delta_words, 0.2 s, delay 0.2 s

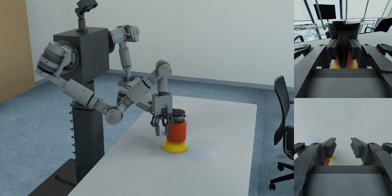R 77 745 1544, 2 100 4, -94 3 -33, 39. L 121 790 1861, 78 25 -57, -59 1 -81, 24. Camera 976, 0 34 94, 100 0 0

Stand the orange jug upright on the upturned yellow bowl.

R right 1 up 1 near 3 tipaway 0 open 2 L right 0 tipaway 0 open 22
